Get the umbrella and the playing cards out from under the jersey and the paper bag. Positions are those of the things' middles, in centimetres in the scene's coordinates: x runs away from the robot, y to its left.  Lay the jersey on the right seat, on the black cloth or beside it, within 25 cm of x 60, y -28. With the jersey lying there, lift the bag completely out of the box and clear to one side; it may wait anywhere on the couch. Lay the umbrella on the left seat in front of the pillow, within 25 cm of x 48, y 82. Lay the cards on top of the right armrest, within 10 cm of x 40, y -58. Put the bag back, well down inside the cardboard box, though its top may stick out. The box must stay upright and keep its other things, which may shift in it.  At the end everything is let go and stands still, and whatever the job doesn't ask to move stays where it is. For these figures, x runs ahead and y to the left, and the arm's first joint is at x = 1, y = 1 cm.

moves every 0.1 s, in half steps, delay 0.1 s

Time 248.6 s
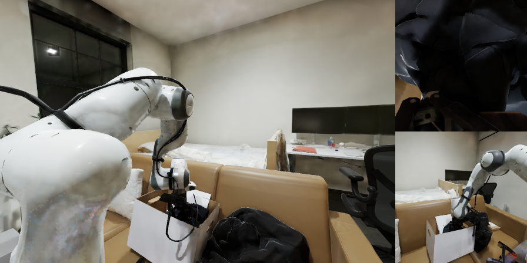C504 R472638453500600500409500542085e468485379

R497500498
R497500498
R497500498
R497498498500500500460
R497498498500500500460
R497498498500500500460
R491498499499500502460
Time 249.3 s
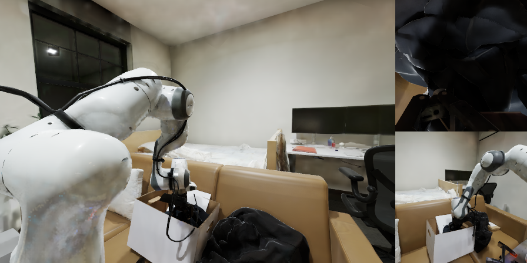C504 R473638453500600500410500543068e468485379

R486498501499498502460
R485496502501498503460
R486496503501498503460
R489496503501500503460
R491496504
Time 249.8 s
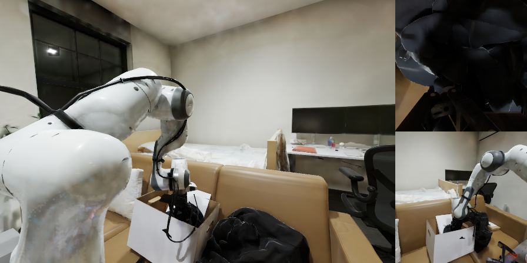C504 R473639452501600499409501542056e468485379

R491496504
R491496504
R493496503
R496496502
R496496502
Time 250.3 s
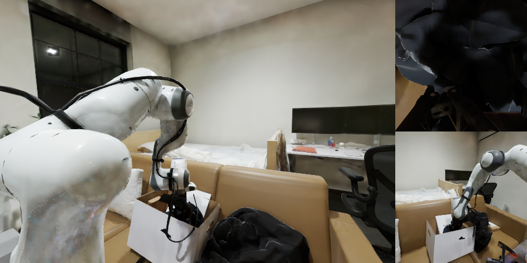C504 R472639452500600500409500542056e468485379

R499496502
R499496502
hold
R503498499
R504498500
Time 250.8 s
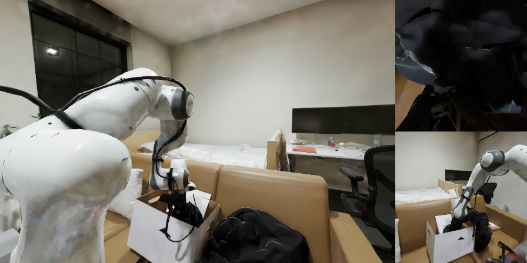C504 R471638453499600500409500542056e468485379

R504498500
R504498500
R504498500
R504498500
R504498500
R504498500
R503498499
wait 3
R503470499
R503440499
R503394499
R500354496
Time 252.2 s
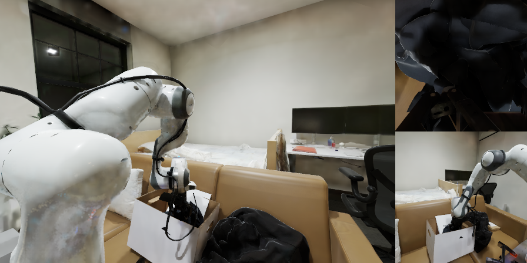C504 R472636454499600501410499543056e468482378

R501328487
R502316478495496497490
R504362470495494497490
R506364464495494497490
R505362465494496499490
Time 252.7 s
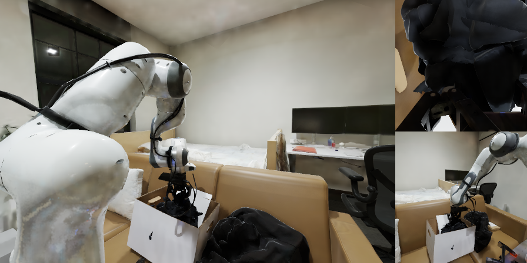C504 R471610457499600502410498544056e466467369

R506346468494496499490
R505328473495496497490
R507318474497496498490
R505318473
R503320472
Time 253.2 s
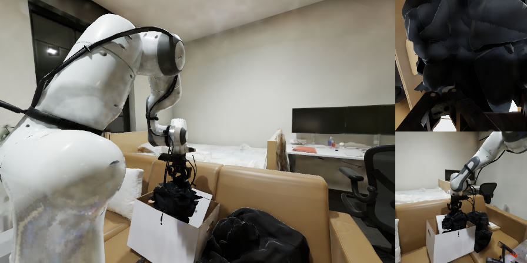C504 R472584456498600501410498543056e462454357

R506324471
R514330459
R522332450
R538354423498500496490
R553374399498502496490
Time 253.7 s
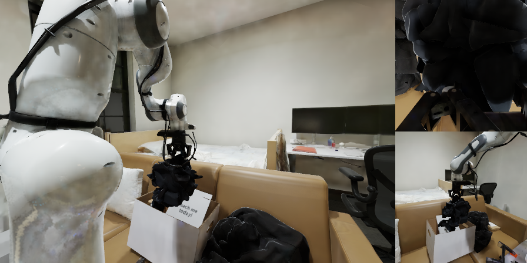C504 R473555452499600501410498543056e454443342

R556414386498504496490
R555446381498504499490
R551468383498504499490
R538480408
R538482411499504497490
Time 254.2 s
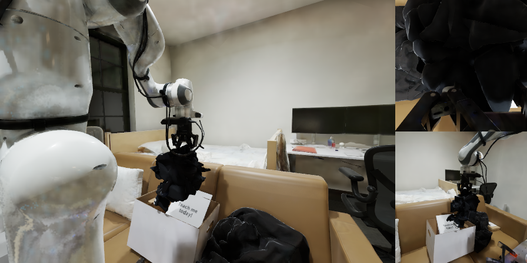C504 R482543436499600500411499546056e447437328

R538480411
R544480405501504498490
R538478423
R543480423504504498490
R544482421504504498490
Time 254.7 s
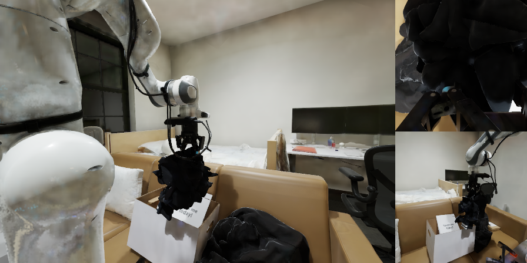C504 R489543421499600498413500549056e442435320

R551484414504504498490
R543484430505502496490
R552486435505502496490
R558490440505504496490
R570494435505504496490
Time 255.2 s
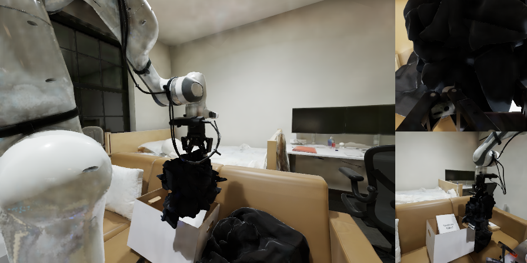C504 R496544408498600497415500552056e438435314

R560492448505502496490
R569496453505502496490
R575500459505502496490
R587504457503502495490
R575504466
